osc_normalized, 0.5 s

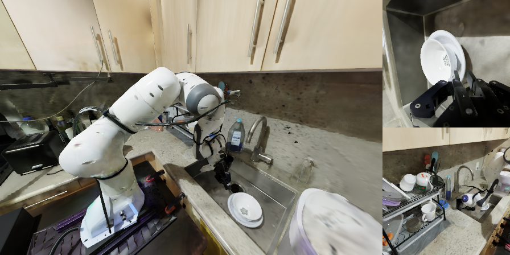R 487 -227 -68, -11 -72 -68, 6 68 -73, 22. Camera -9 -413 561, 62 66 -42, 73 -68 1

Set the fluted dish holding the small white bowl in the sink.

[0.000, -0.003, 0.004, 0.000, 0.000, 0.000, 0.49]
